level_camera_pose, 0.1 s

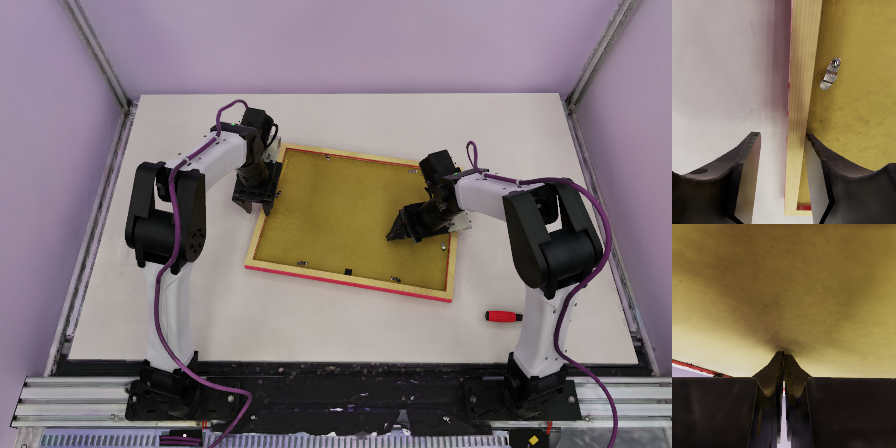R 113 944 517, -36 93 11, 28 22 -93, 0. L -184 939 590, 3 98 20, 99 1 -16, 37. Camera 968, -1 86 50, 100 1 0
R528736379464593511528522407000 L454735397503598520599501484037

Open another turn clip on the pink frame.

R532741376473596507529515406000 L455728398504597524598500483038
